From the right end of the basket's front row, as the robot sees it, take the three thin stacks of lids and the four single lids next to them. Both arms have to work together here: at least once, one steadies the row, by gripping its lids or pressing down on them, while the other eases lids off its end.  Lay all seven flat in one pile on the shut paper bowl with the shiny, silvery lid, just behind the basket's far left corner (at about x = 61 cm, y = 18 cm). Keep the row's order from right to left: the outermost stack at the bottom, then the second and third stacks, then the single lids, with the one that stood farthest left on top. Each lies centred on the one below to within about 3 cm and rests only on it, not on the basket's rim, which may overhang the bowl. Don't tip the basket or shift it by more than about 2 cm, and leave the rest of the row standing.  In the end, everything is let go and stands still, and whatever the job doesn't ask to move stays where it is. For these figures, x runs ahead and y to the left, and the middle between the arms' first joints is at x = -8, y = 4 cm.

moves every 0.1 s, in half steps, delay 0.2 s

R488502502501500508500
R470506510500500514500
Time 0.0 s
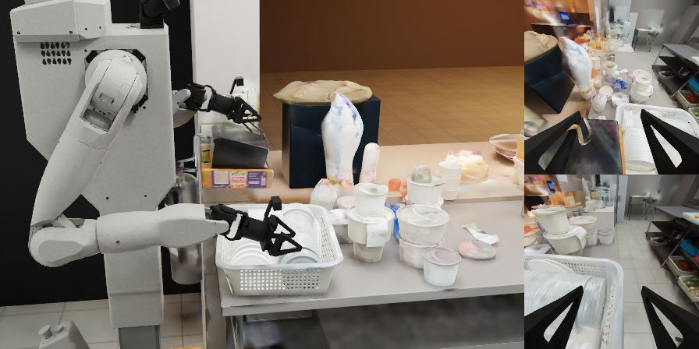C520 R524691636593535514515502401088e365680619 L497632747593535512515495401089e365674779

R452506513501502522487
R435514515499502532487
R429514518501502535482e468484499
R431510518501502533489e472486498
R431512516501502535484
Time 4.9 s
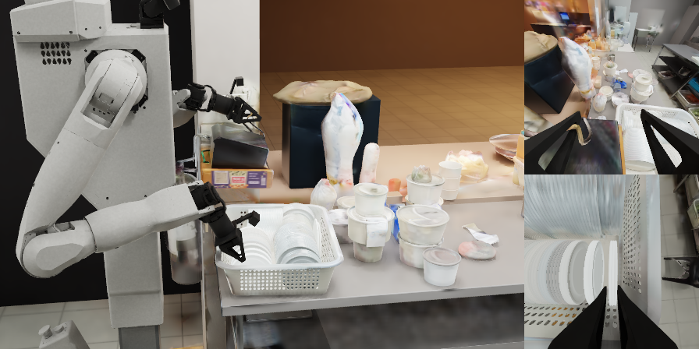C520 R486710646548588503503502400014e365674594 L497632747593535512515495401089e365674779

hold
hold
R499486494504498499500
R502472488507496497505
R505448480511494493500
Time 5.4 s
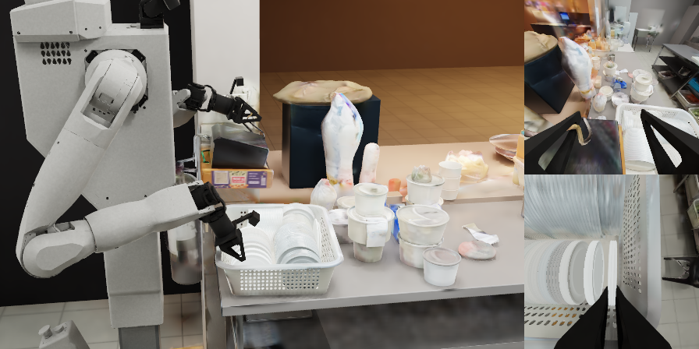C520 R486710646548588504503503400010e365674592 L497632747593535512515495401089e365674779

R507432479517492492500
R517410480523486493500
R525398481527480496500e563460374
R540392492531476494500e585458369
R553384497533476493500e598458379
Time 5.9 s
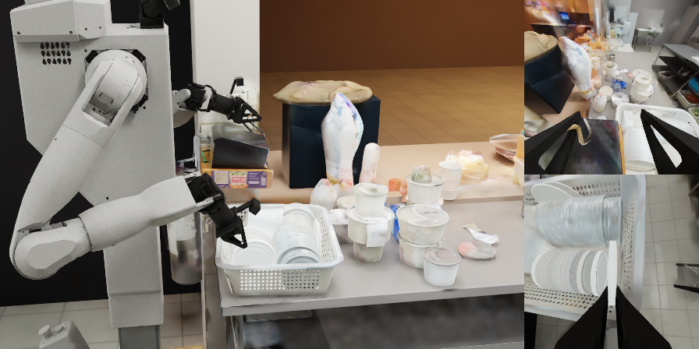C520 R487696642550584520510518402011e367670582 L497632747593535512515495401089e365674779

R562396529533488497500e606496436
R567412552530500500500e615528488
R564440574528510504500e608544524
R557464581523514505500e600544535
R553480578517518507500e623510487
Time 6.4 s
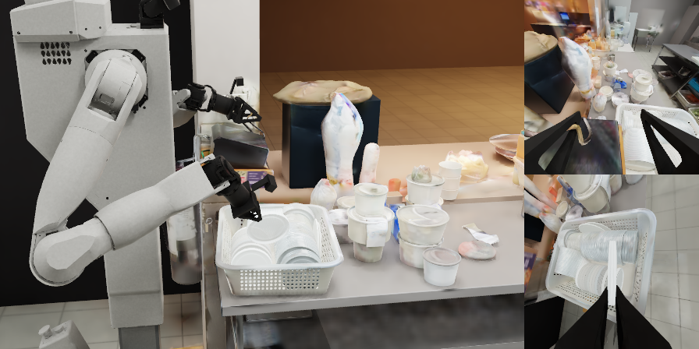C520 R499675648548576544517542411011e389667564 L497632747593535512515495401089e365674779

R538484556512512504500e610480453
R537488550508512503500e632450426
R546490549507516505500e655434421
R552490562509518505500e671430438
R541492550507514505500e645434450
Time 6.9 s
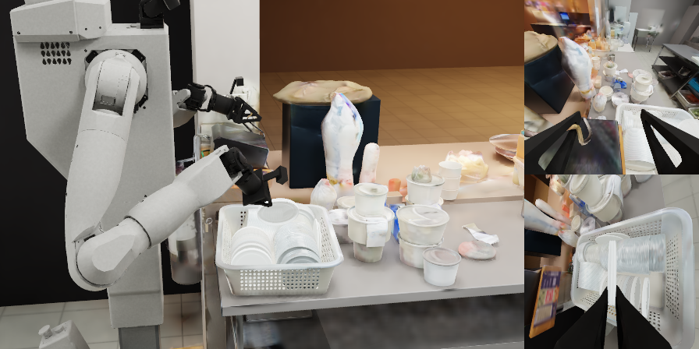C520 R505674662549573548506552415011e408667562 L497632747593535512515495401089e365674779

R548492559511518506500e650442471
R557492569513522508500e662444487
R563492580515526508500e669448506
R557492569513522508500e651448505
R561492580515524508500e655452520
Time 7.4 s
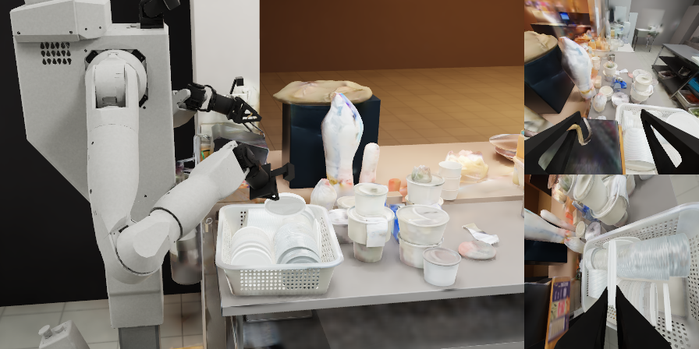C520 R511673673549572550498558419010e430660556 L497632747593535512515495401089e365674779

R568492589515528510500e658458537
R573490599517530510500e656468555
R564488588515526508500e638468550
R569490597517526508500e626486568
R570490605519528511500e615498585
